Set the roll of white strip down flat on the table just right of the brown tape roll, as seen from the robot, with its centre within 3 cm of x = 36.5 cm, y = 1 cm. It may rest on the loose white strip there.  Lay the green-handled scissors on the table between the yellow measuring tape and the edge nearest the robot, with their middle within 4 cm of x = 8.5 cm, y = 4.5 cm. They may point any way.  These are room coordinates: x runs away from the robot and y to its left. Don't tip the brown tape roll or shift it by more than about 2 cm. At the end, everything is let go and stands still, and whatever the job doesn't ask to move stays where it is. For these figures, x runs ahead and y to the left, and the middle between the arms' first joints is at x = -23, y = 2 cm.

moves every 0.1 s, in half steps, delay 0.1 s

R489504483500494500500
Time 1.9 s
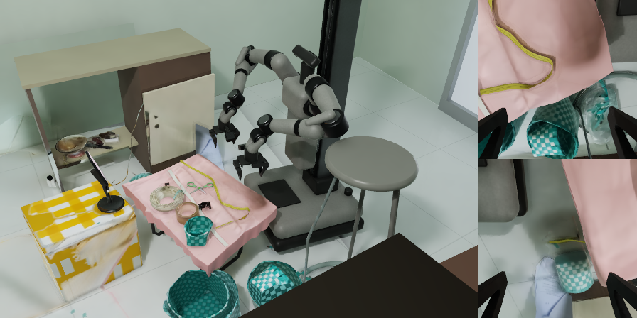C534 R481781693500600502406500466089e512692760 L511768609499600501595501532089e582683575

R482506468501488498500 L498498493
R462512435499474497488 L498498493
R446514408498466499488
R434518389498460499483
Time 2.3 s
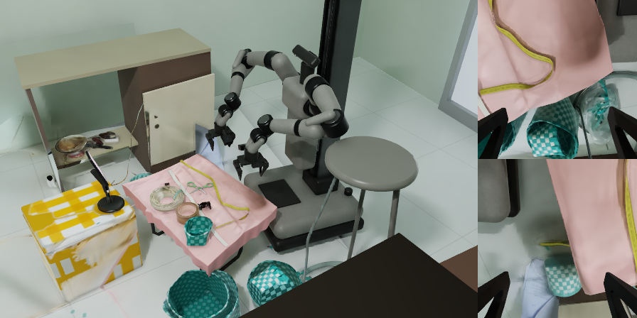C534 R474783686499600502410500457080e507695755 L511768609499600501595501532089e582683575

R435520381499456497490e440540412
R433526380499456497487e447542406
R432528382498456499493
R442532390499464497500
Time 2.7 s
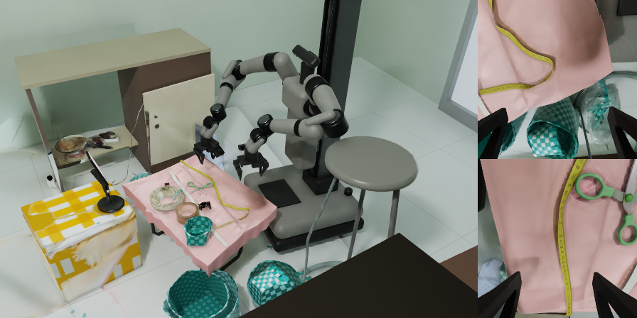C534 R458787664498600500426499432061e496704739 L511768609499600501595501532089e582683575

R454540403499472496500
R477536430499480496500
R490524452501486496500
R502512477501492496500
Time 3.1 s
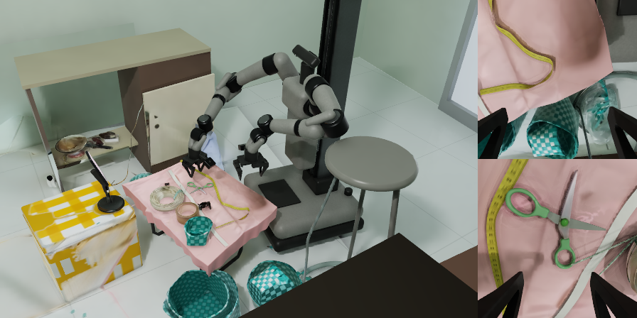C534 R448793648498600499439498421059e491711724 L511768609499600501595501532089e582683575

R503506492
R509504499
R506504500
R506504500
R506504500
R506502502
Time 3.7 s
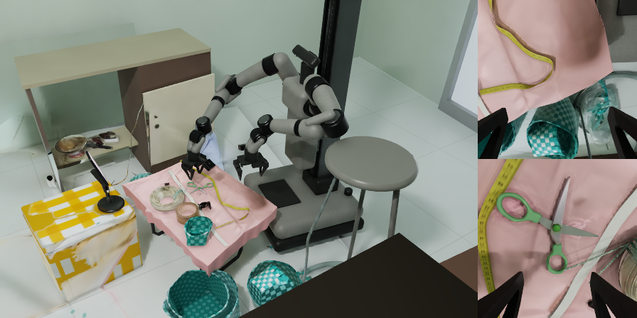C534 R447794646499600499441499419059e491713721 L511768609499600501595501532089e582683575

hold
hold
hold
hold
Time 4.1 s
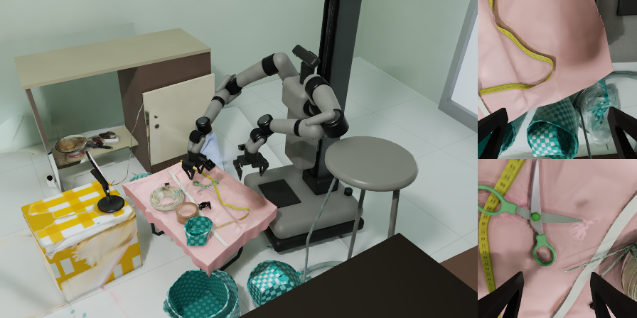C534 R448794646500600500441499419059e491713721 L511768609499600501595501532089e582683575

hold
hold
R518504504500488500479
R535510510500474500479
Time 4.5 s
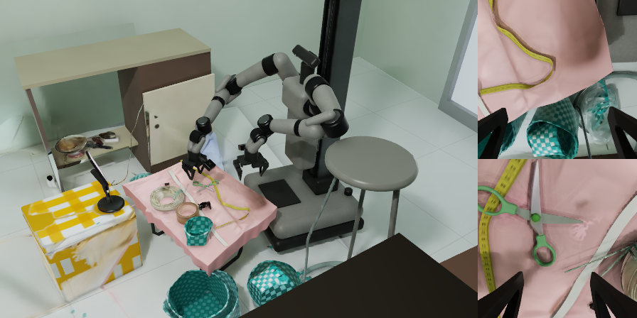C534 R448794646500600499442499419054e491713721 L511768609499600501595501532089e582683575

R532532512500476500482
R519554513501486503495
R506562506
R503566503
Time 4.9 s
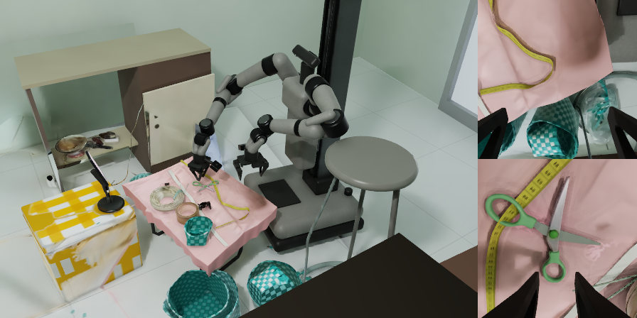C534 R454800648499600500453500412032e492714723 L511768609499600501595501532089e582683575

R500546494
R501528492
R500512494496500501468
R497504497497500501468
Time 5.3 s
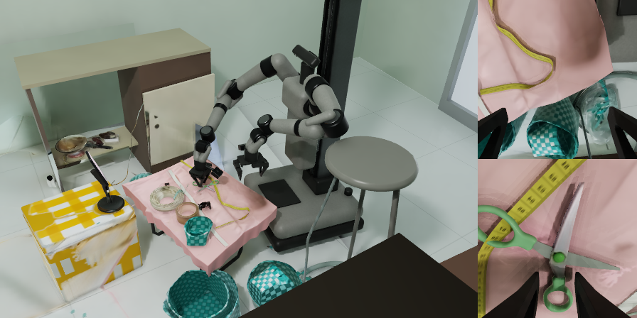C534 R454808648500600501454501411025e493719721 L511768609499600501595501532089e582683575

R498504499498500499482
R498504499498500499489
R498504499500502500489
R498504499499502502489
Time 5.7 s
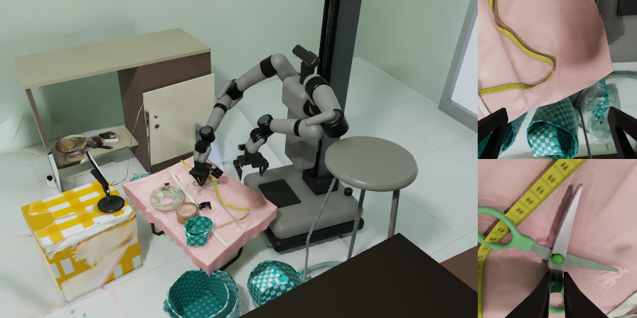C534 R454808648500600500454500411012e493719721 L511768609499600501595501532089e582683575

hold
hold
hold
hold
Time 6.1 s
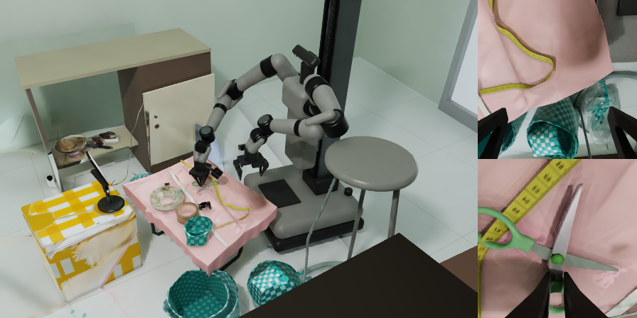C534 R454808647500600500454500411012e493719721 L511768609499600501595501532089e582683575

R502482501
R502464501
R518442498
R527426495
R562444486
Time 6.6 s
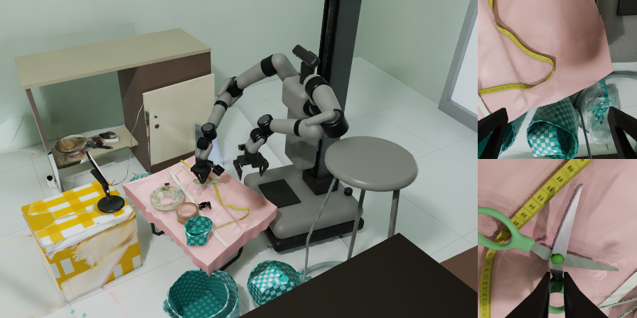C534 R457802646499600498453498412012e492716723 L511768609499600501595501532089e582683575

R593472485
R612492483
R611496481
R580512484
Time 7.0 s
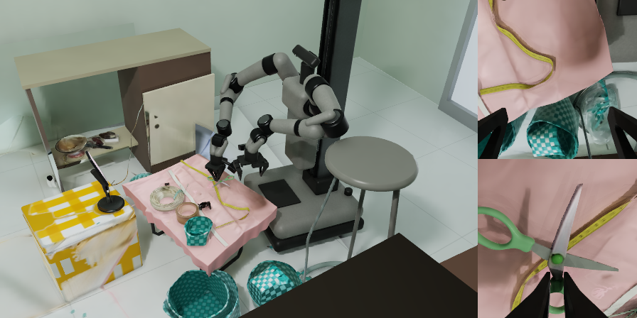C534 R475797643499600499453499412012e493713726 L511768609499600501595501532089e582683575

R556530486
R527540491
R510546495
R497534497
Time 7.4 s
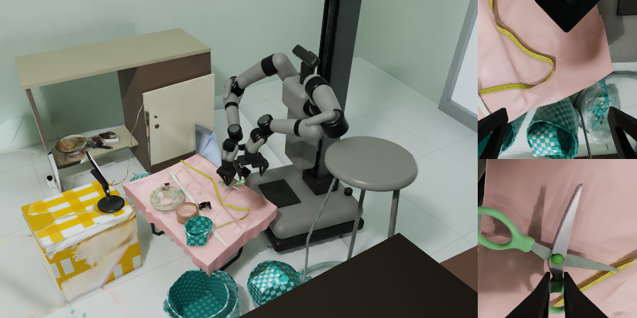C534 R485803641500600500453500412012e493717723 L511768609499600501595501532089e582683575

R499520497
R502506494498498499522
R499500496498498499522
R499498497500498500519
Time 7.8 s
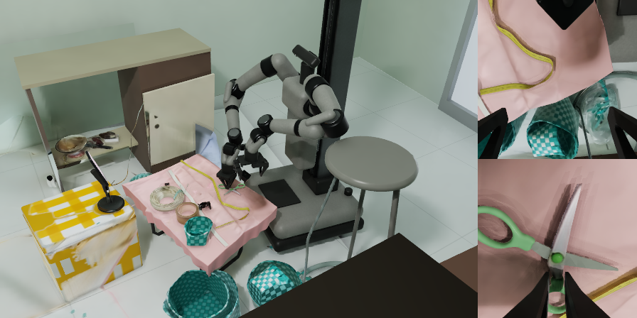C534 R485807641500600500453500412022e494719723 L511768609499600501595501532089e582683575

hold
hold
R497498497
hold
hold
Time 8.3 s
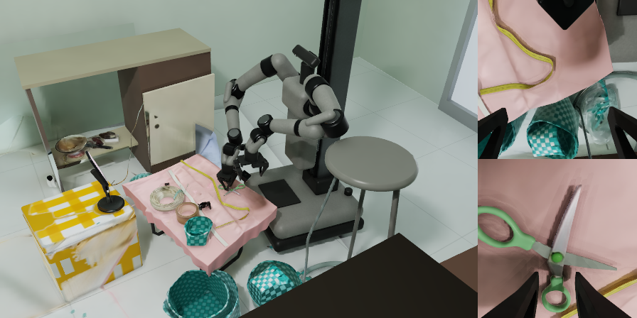C534 R486807641500600500453500412032e494719723 L511768609499600501595501532089e582683575

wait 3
R494480498
R490460498
R475430493
R457414489
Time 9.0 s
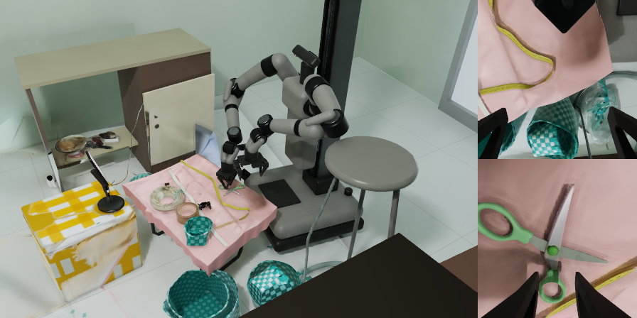C534 R485803640500600500454500411032e493718723 L511768609499600501595501532089e582683575

R442426483492528497512
R438448482486552493512
R432474482485564488518
R428488476483564488512
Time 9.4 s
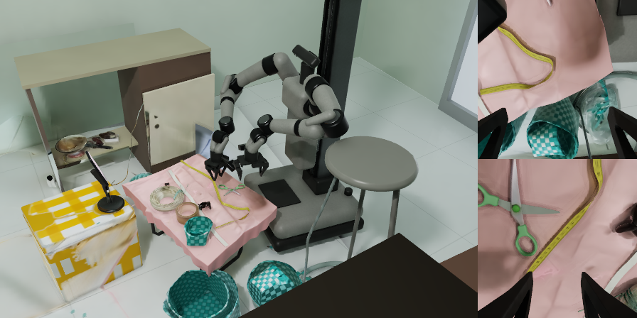C534 R472789636501600493435495424045e492714722 L511768609499600501595501532089e582683575

R419494471481564489518
R424496464481562489513
R417504464483562488509
R412506460481562487500
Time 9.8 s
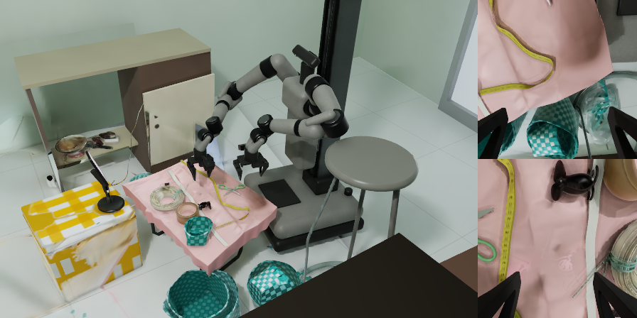C534 R454786631501598480408493461065e492721717 L511768609499600501595501532089e582683575

R413510458481560489500
R417514459483556489500
R444514467488540491500
R466508475493524495500
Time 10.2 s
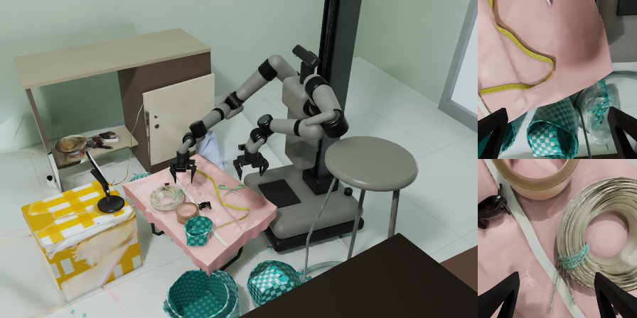C534 R435788625498595468400498501067e493726704 L511768609499600501595501532089e582683575

R486502484496510499500
R496500492
hold
R497502503
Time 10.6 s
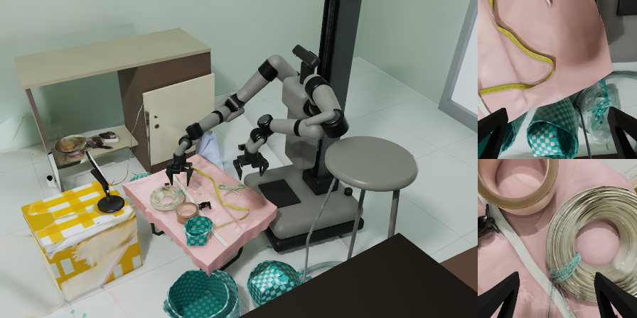C534 R433788621497594466400500508067e493726698 L511768609499600501595501532089e582683575

R497502503
R497502503
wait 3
R497516497
R495534492
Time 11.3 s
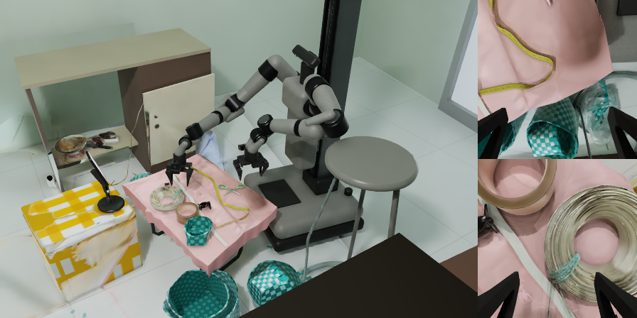C534 R432788622496594466400499509067e494727698 L511768609499600501595501532089e582683575

R495544490
R502542482
R501530481
R502528482
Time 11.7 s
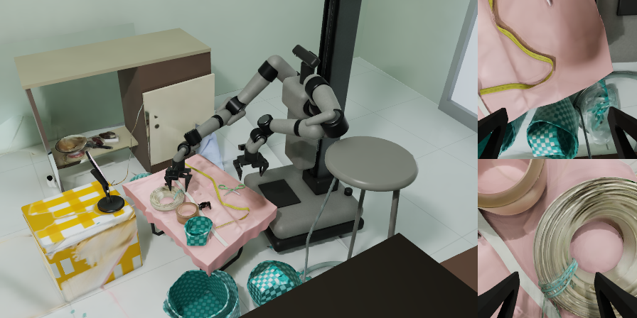C534 R431796621496594466400499509067e495728693 L511768609499600501595501532089e582683575

R504528484
R504528484
R504528484
R504526484
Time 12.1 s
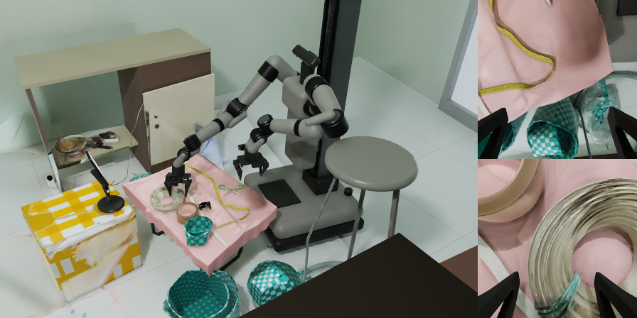C534 R430802619496594466400499509067e496727688 L511768609499600501595501532089e582683575

R504520482
R505516485
R505506487498500499460
R503500491498500499460
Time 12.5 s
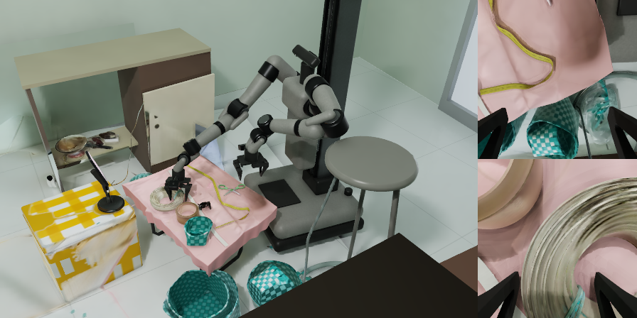C534 R430806617496594466400500510060e497726683 L511768609499600501595501532089e582683575

R501500496500498500460
R503500499500498500460
R503500499501500498460
R503500497501500498460
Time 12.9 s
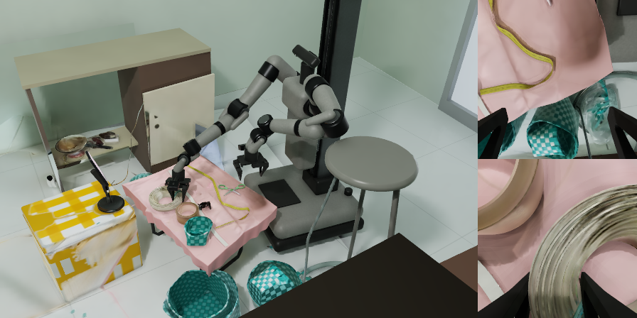C534 R430806616496594466400499510042e498725682 L511768609499600501595501532089e582683575

hold
hold
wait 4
R501490503
R501478503
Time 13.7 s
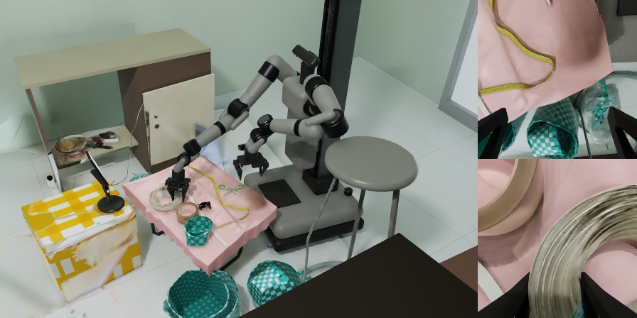C534 R431806616496594466400500509042e498725682 L511768609499600501595501532089e582683575

R501468503
R494460506
R507458511
R520464520
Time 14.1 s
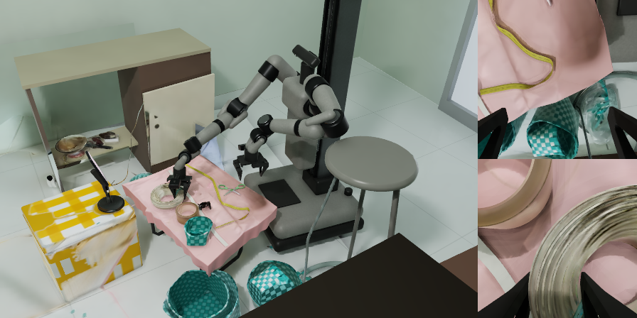C534 R433802617497594467400501510042e496727687 L511768609499600501595501532089e582683575

R528496527
R525528537
R514538526
R505526508
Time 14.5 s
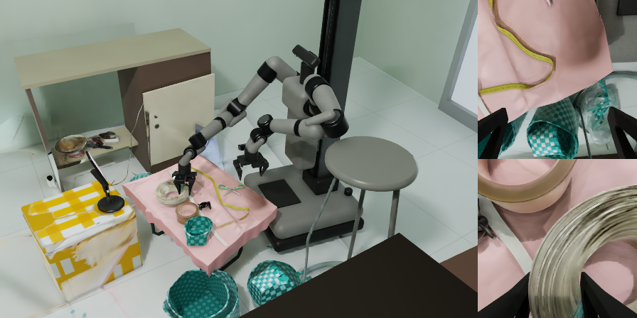C534 R438803622498594467400501509042e496732698 L511768609499600501595501532089e582683575

R495506496
R495498490
R495496492499500504523
R496496494499500504523
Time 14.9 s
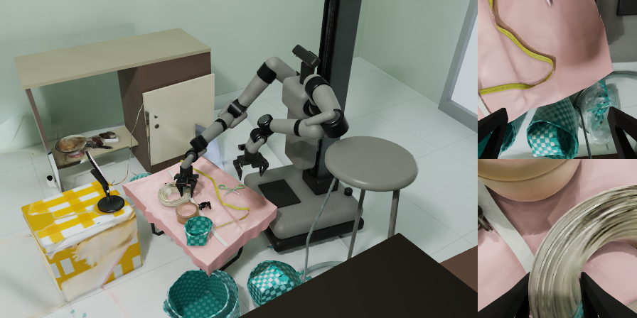C534 R439806623498594467400501509042e496733699 L511768609499600501595501532089e582683575

R495496496499500504521
R494496498
R494496498
R497496497
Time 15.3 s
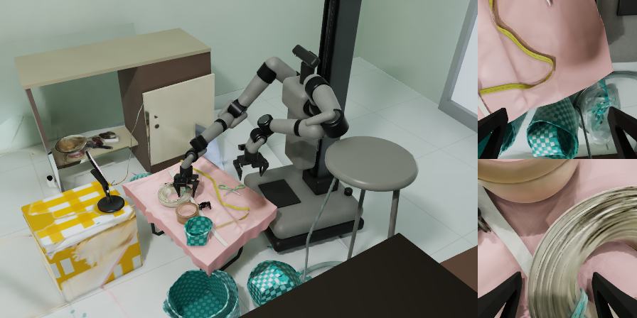C534 R439806623497594467400500509063e496733698 L511768609499600501595501532089e582683575

R499498497
hold
hold
hold
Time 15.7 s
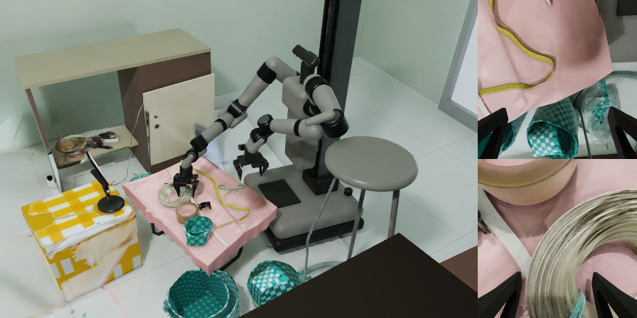C534 R438805622497594466400500509063e496733699 L511768609499600501595501532089e582683575

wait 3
R499482502
R499464502
R502434501
R501412503
R514406514
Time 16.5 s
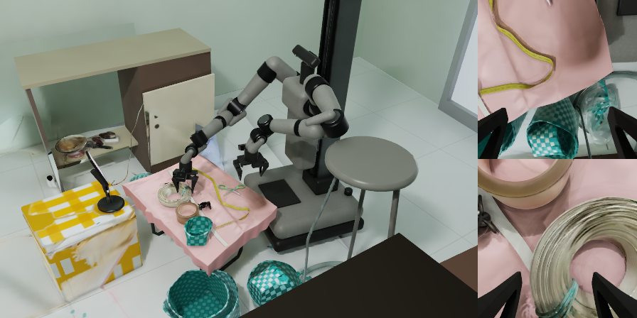C534 R438796622495594466401498510063e495731701 L511768609499600501595501532089e582683575

R523414530
R525450537
R521476535
R517496519
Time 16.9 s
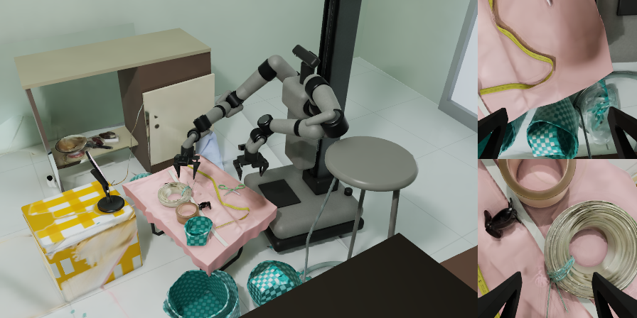C534 R440781626493593465401497510063e493727709 L511768609499600501595501532089e582683575

R512502507
R510506502
R510506502
R511504500
R511504500
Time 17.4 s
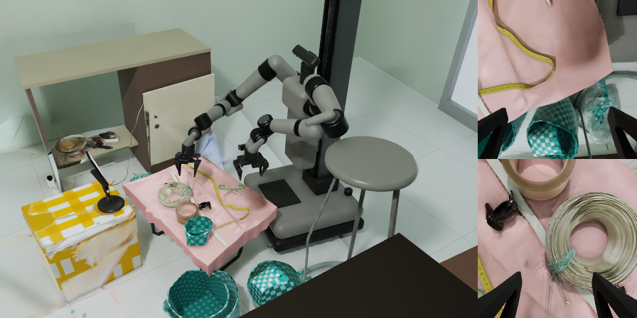C534 R441780627493594466401497510063e492726711 L511768609499600501595501532089e582683575

R506504500
hold
hold
hold
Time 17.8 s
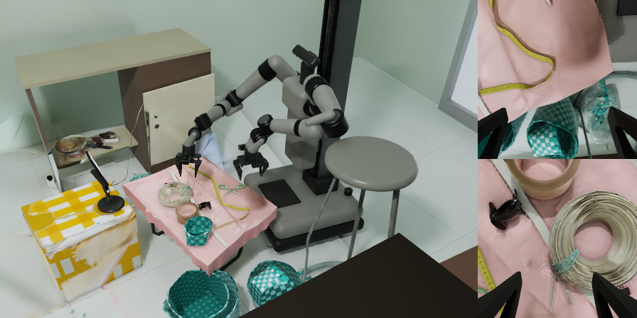C534 R442781628495594466400498509063e492726711 L511768609499600501595501532089e582683575

hold
hold
hold
hold
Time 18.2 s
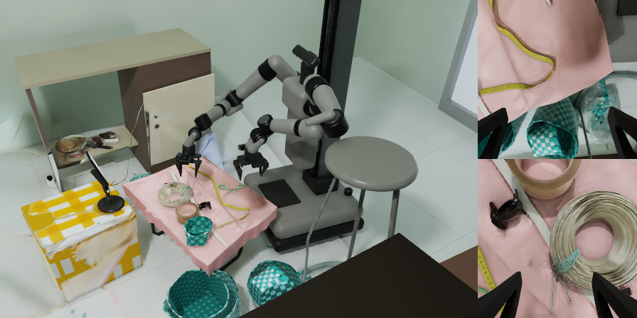C534 R442781628495594466400498509063e492726711 L511768609499600501595501532089e582683575

hold
hold
hold
hold
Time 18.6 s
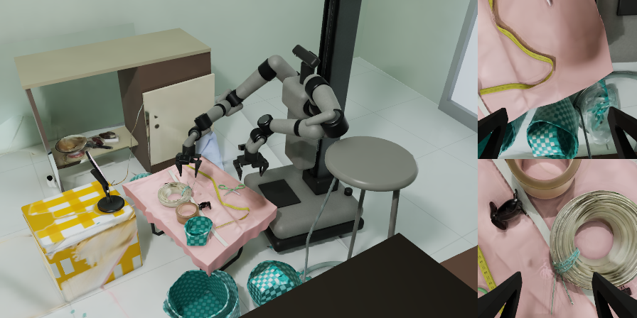C534 R442781628495594466400499509063e492726711 L511768609499600501595501532089e582683575

hold
hold
hold
hold
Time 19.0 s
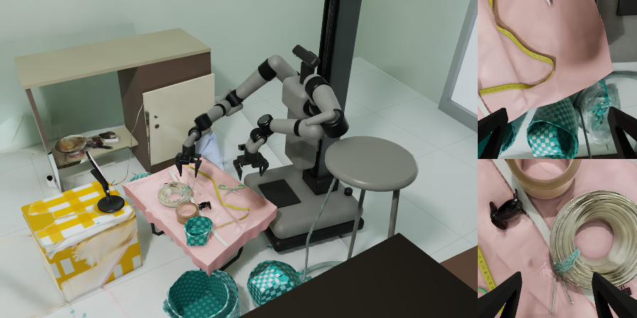C534 R442781628495594466400499510063e492726711 L511768609499600501595501532089e582683575

done
